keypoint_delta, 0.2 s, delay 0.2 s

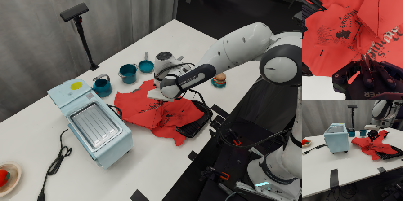R 75 842 598, 3 100 -4, -98 3 21, 12. Camera 893, 2 81 59, 100 -2 0

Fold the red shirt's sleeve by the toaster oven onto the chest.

R490513506484501511507498506
